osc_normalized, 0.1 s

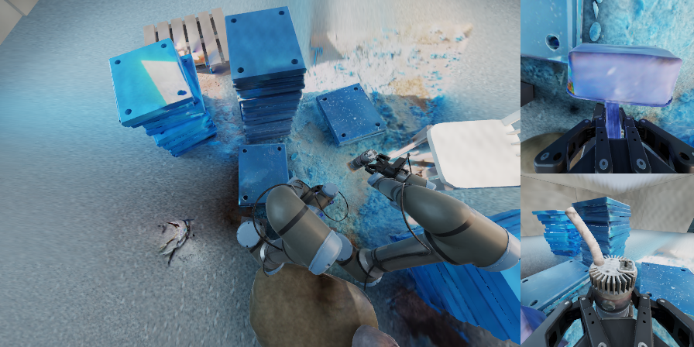R 499 -418 427, 63 70 -35, 74 -67 0, 67. L 191 -192 244, -20 -7 -98, 33 -94 0, 28. Camera 76 118 1347, 27 8 -96, 12 -99 -5

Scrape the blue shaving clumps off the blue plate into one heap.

[0.000, 0.000, 0.000, 0.000, 0.000, 0.000, 0.38, 0.001, 0.000, 0.007, -0.001, -0.004, -0.004, 1.00]
